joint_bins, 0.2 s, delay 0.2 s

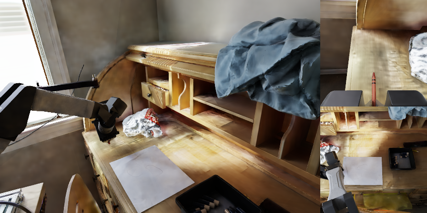R joints 21 137 106 -29 -44 -55, 471 284 56, 8 78 -62, 100 -5 6, 5. Camera 292 -462 512, 48 78 -39, 83 -55 -7

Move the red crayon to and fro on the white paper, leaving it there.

126 123 131 116 160 159 0
